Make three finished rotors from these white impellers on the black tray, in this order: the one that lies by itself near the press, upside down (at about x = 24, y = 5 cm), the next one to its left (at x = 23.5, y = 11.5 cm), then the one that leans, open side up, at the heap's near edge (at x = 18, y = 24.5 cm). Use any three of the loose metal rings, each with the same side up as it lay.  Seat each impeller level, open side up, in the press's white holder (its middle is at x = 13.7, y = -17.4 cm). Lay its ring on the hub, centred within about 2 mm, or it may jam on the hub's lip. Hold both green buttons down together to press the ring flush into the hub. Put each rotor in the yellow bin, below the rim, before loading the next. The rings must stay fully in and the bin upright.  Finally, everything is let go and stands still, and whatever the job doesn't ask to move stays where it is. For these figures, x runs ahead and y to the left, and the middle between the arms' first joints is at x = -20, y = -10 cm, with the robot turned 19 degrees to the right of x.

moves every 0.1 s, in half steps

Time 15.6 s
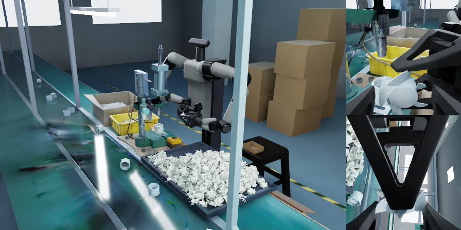C520 R515659672483503401506400496041e476648785 L517659672424490564564500576053e596598653

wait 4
R479498517503500502500 L522504478
R459496535506500506500 L544506460
R463502533515500517500 L537518452489502488500
R481506521520500528500 L518522452477504477500
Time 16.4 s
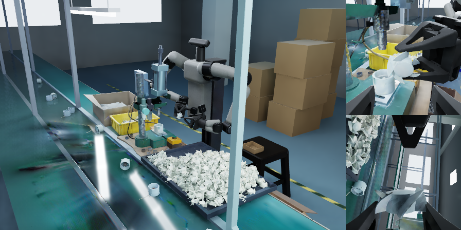C520 R510661677483510402513402488041e472641789 L523661667425494566566499575053e597597654

R488504514522500532500 L492514461469508474500
R483502510522500532500 L479508464467508473500
R485504512524500533500 L478510468467508473500
R486502510524502533500e482458488 L478508468469508474500
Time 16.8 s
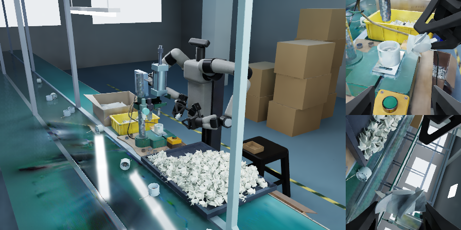C520 R507663680479523405533410471041e467631786 L519665661431522569571502570053e597589655

R486500510522502532500e485462490 L478508471469508474500
R488504511522500532500 L477508470467508473500
R494508513524498533500 L476508472467508473500
R492502509524498533500 L473506472469508474500
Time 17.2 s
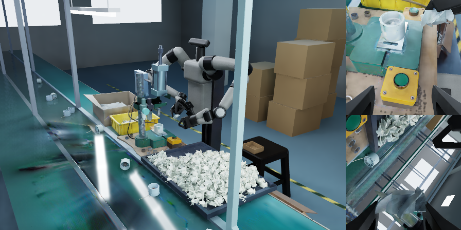C520 R505665683472533410550425457041e464624784 L515667657443549566576501565053e598584656

R492506512524498533500e491466492 L477506473469508474500
R489504512524500533500e492468494 L477508473469508474500
R491504513525500531500 L472512477470508477500
R489504512525500531500 L467518480470510477500
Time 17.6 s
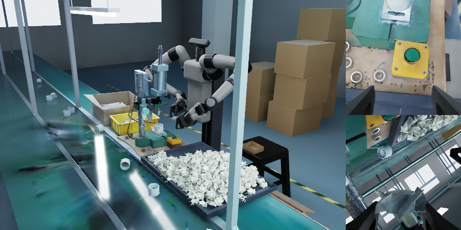C520 R502667687462542417564447444041e462617782 L511670651458572555579500561053e597582656

R491502511524498533500 L464532485468508476500
R494502513524498533500 L460540488468506476500
R492502512523500530500 L457552495468504479500
R493502510523500530500 L453558498467504480500
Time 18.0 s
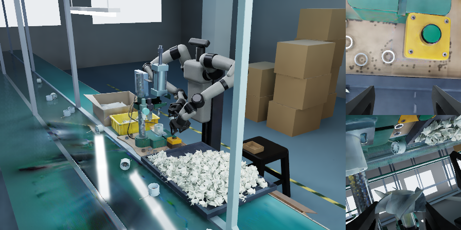C520 R500669690452547425572472437041e462611778 L505680648474589538581499558053e591587652

R497500505514498519500 L467536502481502489500
R497502508514498519500 L467536502481502489500
R492506512521498526500 L468552490472502481500
R494504508515498520500 L472540498482502488500
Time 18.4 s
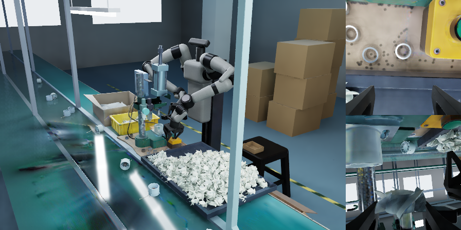C520 R498670692446547431575491435041e461607776 L498688648483596523582501557053e583594649

R470502502507498512500 L476532508488504489500
R443510503508500510500 L481538489480500484500
R428512503509500511500 L473546494478500483500
R450506500506500509500 L477526509490502493500
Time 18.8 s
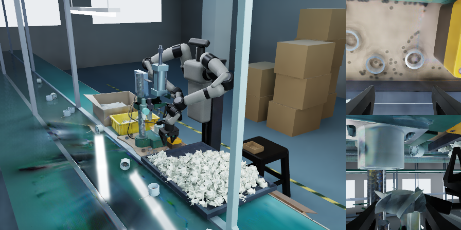C520 R490672693443548434576499435041e461603778 L494695648492599512583500556053e575601647

R462500492e500494522 L476514493495502497500
R465504488e500502522 L472512477495500497500
R458506491 L470514477495498497500
R466510497 L467508488
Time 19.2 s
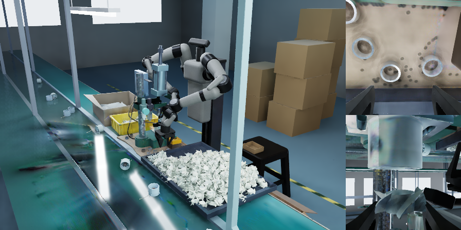C520 R483673691443548433576500435041e461601781 L489698646494599509583500555053e570605647

R474504492 L480508487497500498500
R478502493 L486506486
R487504491 L493502493
R492506490 L497500493
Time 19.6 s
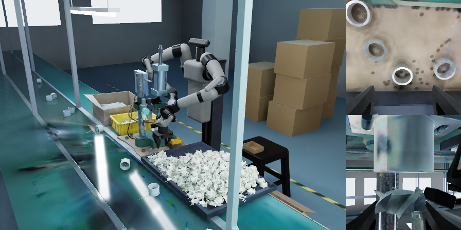C520 R480674691442548434576500434041e461601782 L486699645494600508584500555053e567606647

R495508489 L500500493
R498508489 L502502494
R499506487 L502500494
R496506488e500516500 L501500496
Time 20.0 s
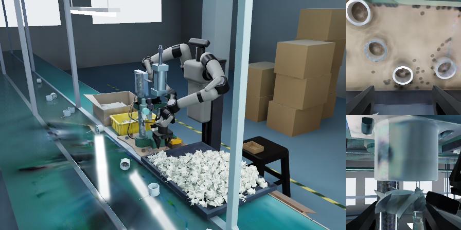C520 R479676689442548434575500434041e461603781 L486699644495600508583500555053e567606647

R499504490e499514502 L501500496
R499502494
hold
R497498498
R498498496
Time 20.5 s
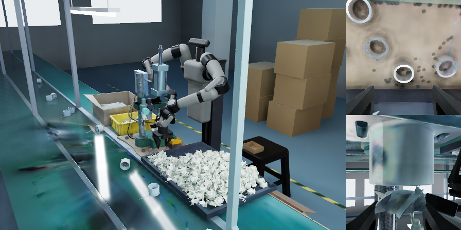C520 R479676689443548434576500435041e461604782 L486699644495600508583500555053e567606647

R498498496
R498498496
hold
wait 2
L500508500492498494495
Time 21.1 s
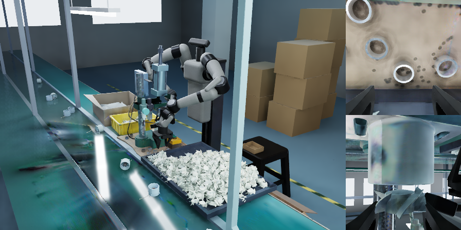C520 R479676688443548433576500435041e461604782 L486699643495600506583500556052e566606647

R499502497 L500516500483498489495
L499526509489502491492
L498526511498502496492
L502522501498500499492
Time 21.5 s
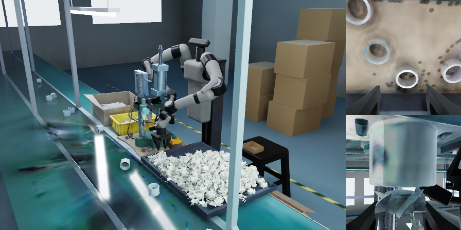C520 R478676688442548433576501435041e461604782 L486702643500600500583500556041e563609647

L503522502500500500494
L501518506
L502516504
L499512502
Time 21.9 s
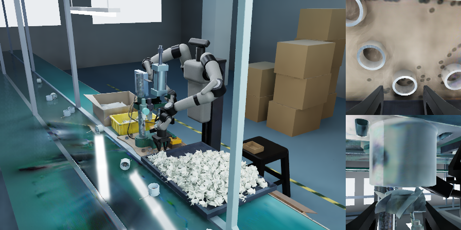C520 R478676688442548433576501435041e461604782 L486705644500600500583500556037e562610648

L497514501
L497514501
L499514502
L501508503
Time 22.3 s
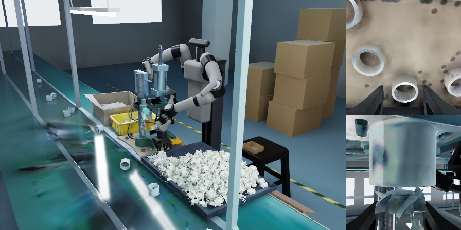C520 R478676688442548433576501435041e461604782 L486707644501600500583499556037e562612648

L499504502
hold
hold
hold
hold
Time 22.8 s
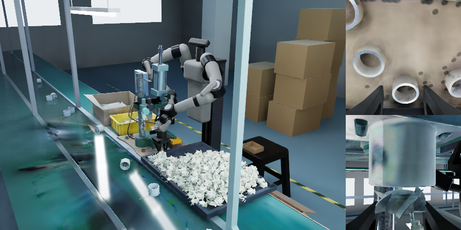C520 R478676688443548433576500435041e461604781 L486707644500600500583500556037e562612648

hold
R502500501
R503504499
R503508499
R502510501
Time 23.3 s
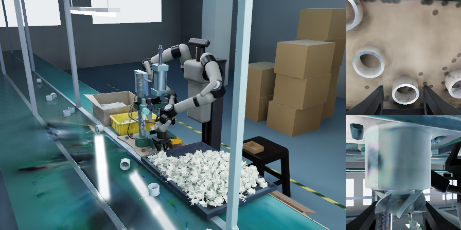C520 R479677688443548433576500435041e461605781 L486707644500600500583500556037e562612648

R498512503
R498510503
R498514503
R498516503
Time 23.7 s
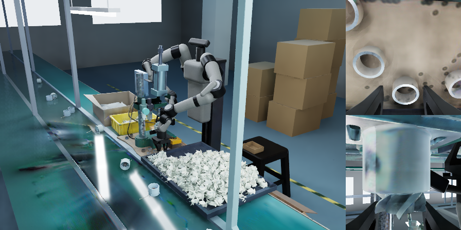C520 R479677687443547432576500435041e461606781 L486707644500600500583500556037e562612648

R500500500500500500500
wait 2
R503504502
R499488504
R497470508503502499500
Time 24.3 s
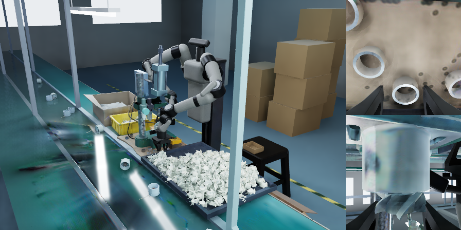C520 R479677687443547432576500435041e461606781 L486707644500600500583500556037e562612648

R498478506
R494498506
R494510506
R494512506
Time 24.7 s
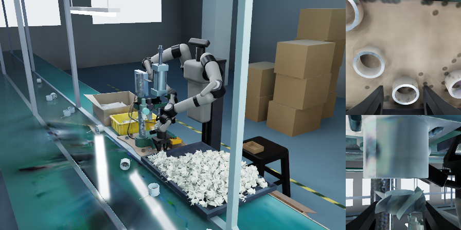C520 R480675688444548433577500436041e461604782 L486707644500600500583500556037e562612648

R495508504
R496504502
R496500502
R495500504
R493500503
R494500501
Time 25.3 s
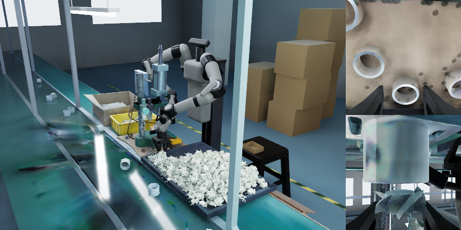C520 R480676688443548433576500435041e461604781 L486707644500600500583500556037e562612648

R496500502
hold
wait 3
R498502499
R497504498
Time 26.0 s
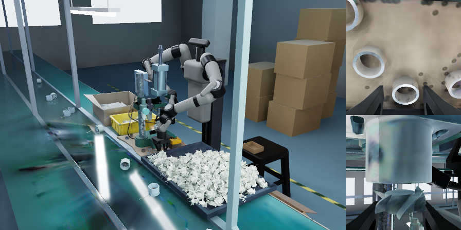C520 R479676688442547433576500435041e461605781 L486707644500600500583500556037e562612648

R498508499
R501510498
R503510499
R503510499
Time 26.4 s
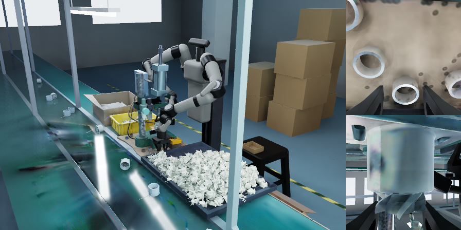C520 R479677688442547433576500434041e461606781 L486707644500600500583500556037e562612648

R503510499
R501510498
R503512499
R503510499
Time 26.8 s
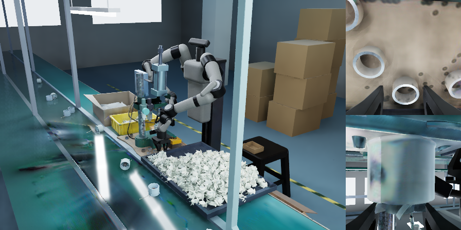C520 R479679688442547433575500434041e461607781 L486707644500600500583500556037e562612648

R503506499
R503504499
R503504499
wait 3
R502502501501500498514 L500500500500500500495
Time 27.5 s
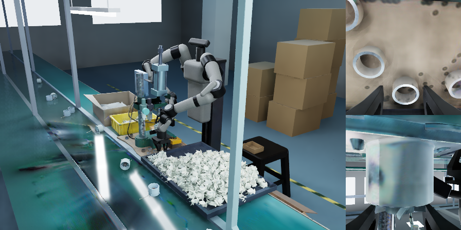C520 R479680688442547433576500435043e461608780 L486707644500600500583500556036e562612648

R502502501503500499514 L500500500500500500495
R500500500501500498510 L500500500500500500492
L500500500500500500492
L500500500500500500492
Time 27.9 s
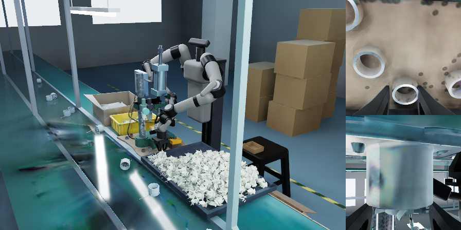C520 R479680688442548434575500434053e461608780 L486707644500600500583500556024e562612648

L500500500500500500492
L500500500500500500492
L500500500500500500492
L500500500500500500495
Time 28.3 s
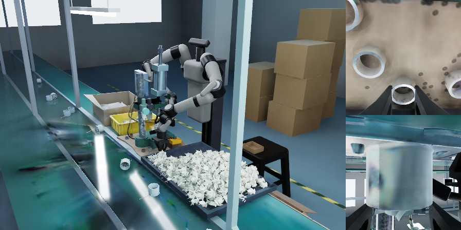C520 R479680688443548434576500434053e461608780 L486707644500600500583500556020e562612648

L500500500500500500495
L500500500500500500506
hold
R515488513
R531478526504500498500
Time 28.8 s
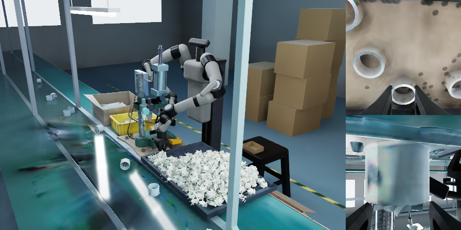C520 R480680688443548433576499435053e461607781 L486707644500600500583500556020e562612648

R553480528509502494500
R560488521513504492500
R564496516514504490500
R572494512513504487500 L502480501
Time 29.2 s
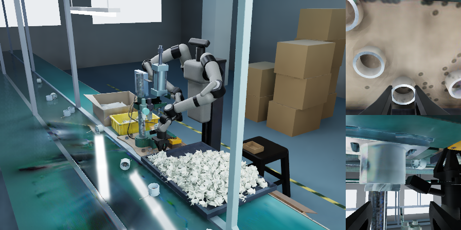C520 R491676693445556438575500433053e461606780 L486707644500600500583500556020e562612648

R573494513514504486500e502532479 L503460502
R570492511513502487500e502534482 L503452502
R558492510511504488500 L522448507502504501500
R554492510509504489500 L541450525508512503500
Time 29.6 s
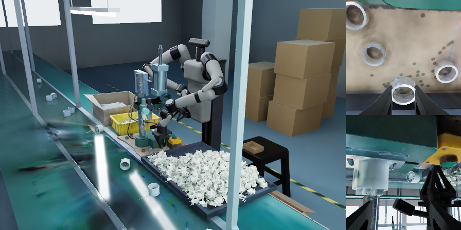C520 R504676696448566445573501432053e461612776 L486700645498600501584501554020e564607647

R549492509508502491500 L542454531511514502500
R528494502505502496500 L545458526509512504500
R507498500 L548458532509514504500
L556460542511518505500
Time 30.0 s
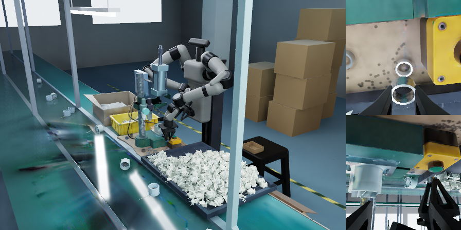C520 R510675697451570449573501431053e462615772 L496691655496599511590499543020e575598648

Re499486490 L534474521507510504500
Re501484488 L526482529505506503500
R497498498 L523486552505506503500
R496504502 L525484574508510503500
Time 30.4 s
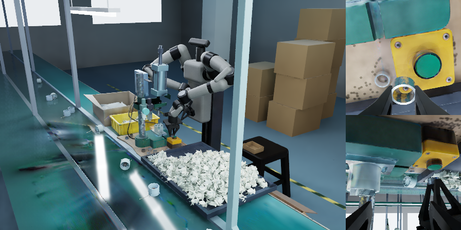C520 R510674696451570448573500431053e462614771 L501688664494599516593500536020e581594649

R498502503 L511494563
L498504549
L493508550
Re499484490 L489506548
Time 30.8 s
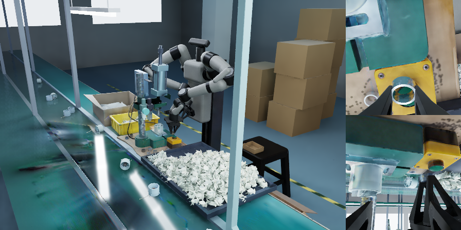C520 R510675697451570449572500431053e462613771 L501688673494599516593500536020e580595649

Re501484488 L493504532
L494508520
L493512517e478500500
L494512520e477500499
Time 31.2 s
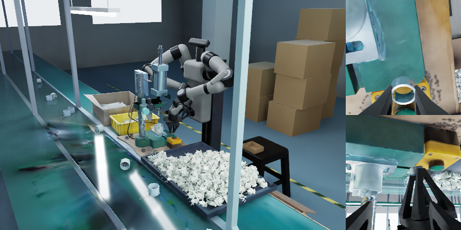C520 R510675697450570449572501431053e462612770 L501691678495598517594499535020e577597649

L493508510
L484500502
Re499486490 L493502500
Re501484488 L496506499
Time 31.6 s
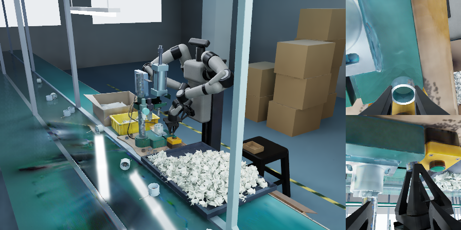C520 R510675697450570449572501430053e462611769 L500692680495598517594499535020e574597649

L497508498
L498510499
L499510497
L499506497
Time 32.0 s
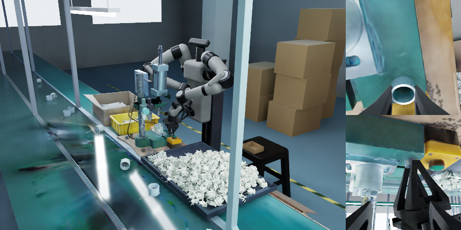C520 R510675697450570449572501431053e462610768 L499693680494598517594500535020e574598648

hold
hold
hold
hold
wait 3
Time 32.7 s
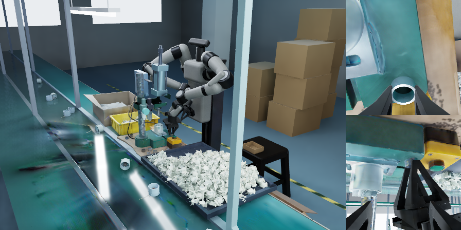C520 R510675697450570449572501431053e462610768 L499694679494598516594500535020e574598648

R500500500500500500495 L500500500500500500516
R500500500500500500495 L500500500500500500516
R500500500500500500492 L500500500500500500511
R500500500500500500492
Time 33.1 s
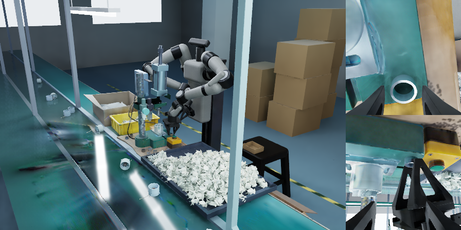C520 R510675697450570449572501431044e462610768 L499694679494598516594500535035e574598648

R500500500500500500492
R500500500500500500494
hold
hold
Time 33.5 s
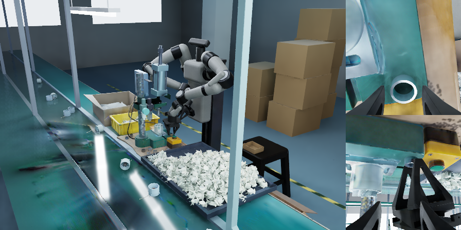C520 R510675697450570449572501431036e462610768 L499694679494598516594500535035e574598648

hold
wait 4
R491508484497496501500 L504476491503498502500
R482516466497494501500 L507450483508498503500
R470526451498492503500 L516458465519492508500
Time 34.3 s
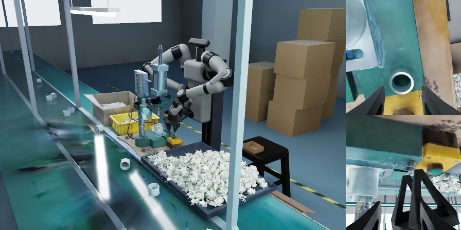C520 R509677695452570448574500432036e462610768 L500691679493598519593499536035e576596649

R468526440497488505500 L521476451525490512500
R481520463498492503500 L525498463518490505500
R485516468499494502500 L528504461520488506500
R487518462497492501500 L522494467530490513500
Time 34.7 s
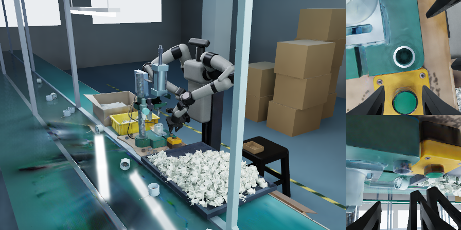C520 R503682685454568443578500437036e462610766 L502686672483591537592501540035e585591651

R484512470499494502500 L524488453532486514500
R496504492 L526486447530484513500
R504496498 L511468476533488515500
R504496498 L504458483530488516500
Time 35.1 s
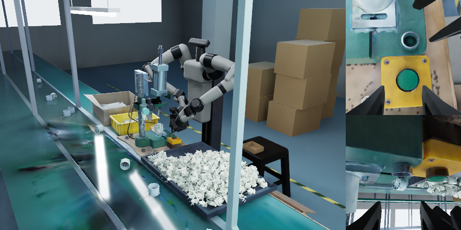C520 R501684683454568442579501438036e462610766 L504682665469579554587501549035e590589652

R504496498 L498450489531490518500
R502496497 L498450489529490517500
R501496498 L502470489519494508500
L502474494516496508500
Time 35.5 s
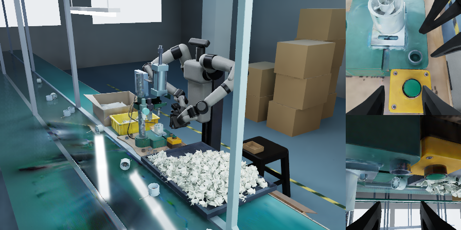C520 R502683682454567442579501439036e462610766 L503674664459565564584501553035e592588653

L498470496518496509500
L500472493516494508500
L500478493512496508500
L501480496510496507500
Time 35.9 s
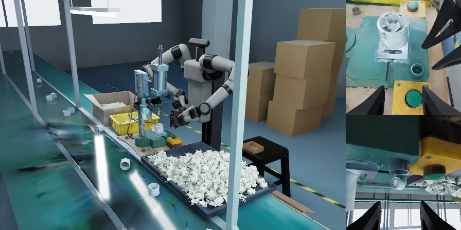C520 R502683682454568442579501439036e462610766 L503669663453555569583501556035e593589653

L501482496509496504500
L502484494509498504500
L502486494508498506500
L501486496507498504500
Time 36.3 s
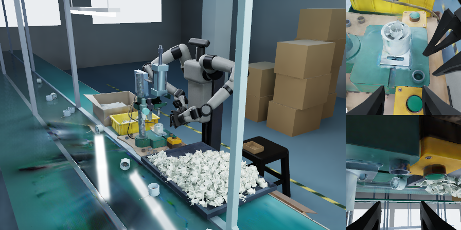C520 R502683682454568442579501439036e462610766 L502667663450550571582500558035e593589653

L501486498507498504500
L501488496505498503500
L503494495
L503496495
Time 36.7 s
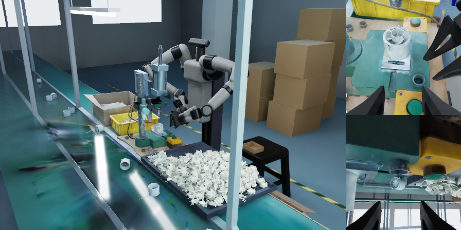C520 R502683682454568442579501439036e462610766 L502666663449547572581500558035e593589653

L502494497
L503494495
L502494497
L501496498
hold
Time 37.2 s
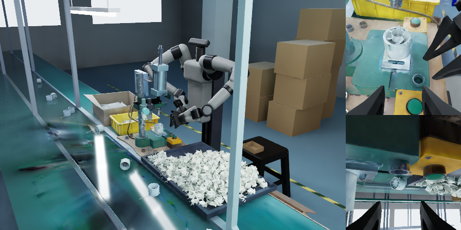C520 R502683682454568442579501439036e462610766 L502665663448547572581500559035e593589653

hold
R494510494494500506500
R489520491486500510500
R483530489485502512500
R487530491486502510500
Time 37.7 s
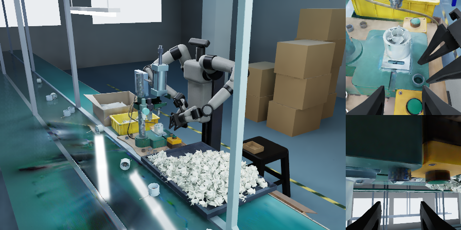C520 R500686680451559436579500439036e463615765 L502665662448547572581500559035e593589653

R491516489488502507500
R494516494494502506500
R494514494495502504500e506528506
R496516495e503528509
